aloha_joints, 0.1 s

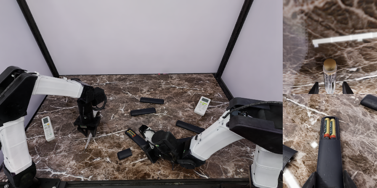R joints 74 109 37 32 17 13, 190 -20 15, 53 59 -60, 75 -67 0, 37. L joints -30 110 68 -60 5 -27, 234 242 17, -23 2 -97, -7 -100 -1, 34. Camera -174 -20 663, 73 3 -68, 4 -100 -1
[-0.531, 1.915, 1.181, -1.042, 0.087, -0.464, 0.36, 1.283, 1.899, 0.645, 0.564, 0.300, 0.226, 0.39]

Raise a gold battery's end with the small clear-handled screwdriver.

[-0.530, 1.911, 1.172, -1.035, 0.082, -0.453, 0.36, 1.283, 1.899, 0.645, 0.564, 0.300, 0.226, 0.00]
